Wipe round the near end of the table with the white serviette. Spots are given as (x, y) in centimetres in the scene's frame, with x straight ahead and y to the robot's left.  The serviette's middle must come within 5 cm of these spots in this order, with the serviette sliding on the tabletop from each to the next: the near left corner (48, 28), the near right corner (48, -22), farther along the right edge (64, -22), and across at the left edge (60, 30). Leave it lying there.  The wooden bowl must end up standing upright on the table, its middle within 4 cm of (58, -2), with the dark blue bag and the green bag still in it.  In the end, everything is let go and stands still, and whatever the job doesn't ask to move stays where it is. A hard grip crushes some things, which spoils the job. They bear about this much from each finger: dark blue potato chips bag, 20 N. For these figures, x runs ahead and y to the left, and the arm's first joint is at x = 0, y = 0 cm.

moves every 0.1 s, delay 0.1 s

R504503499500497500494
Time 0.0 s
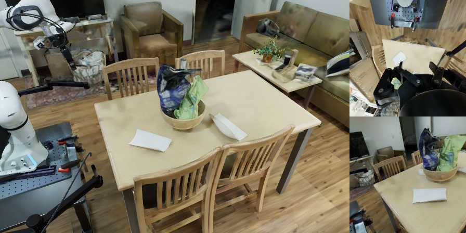C538 R378645524526596494454518587089e278587440

R508506497499494501494
R519515493498485501489
R531523489498476502494
R546535483497466503488
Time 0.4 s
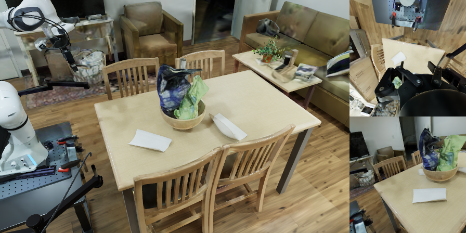C538 R381648522525597495445519581076e281585440

R555544480496459504494
R562551478495455504489
R565555478494452504494
R567556478494451504488
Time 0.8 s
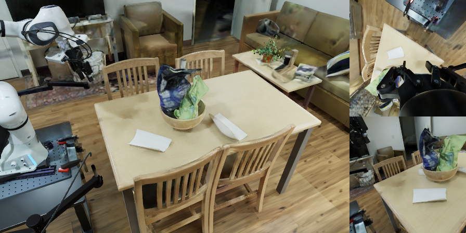C538 R398661515522597501416519551065e291580440

R568557478494450504492
R570556478494451504488
R572556478494451504494
R575554479493451504489
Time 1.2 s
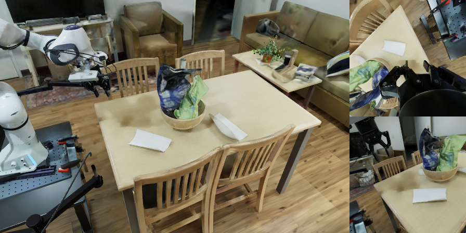C538 R415679507516599507401515505051e310573446

R578553479492450503493
R578552480493452503490
R562538488495465502495
R561537487495466501500
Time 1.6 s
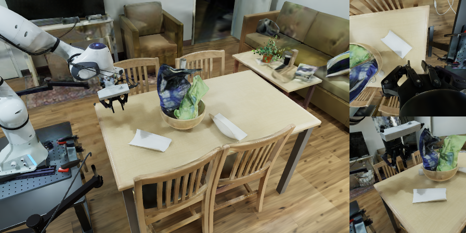C538 R433694499508599507409510459040e331570457

R547525493496475500500
R552529489496471500500
R543522491497477500500
R553531486496470501500
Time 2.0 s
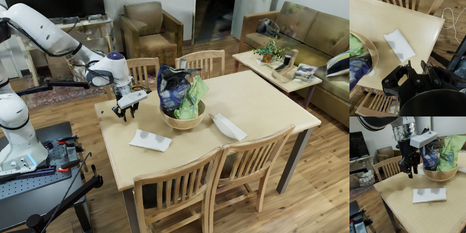C538 R445702496504600505423507436040e346573470

R559543482496466501500
R566555478495461502500
R560568480495466503500
R553576485496471503500
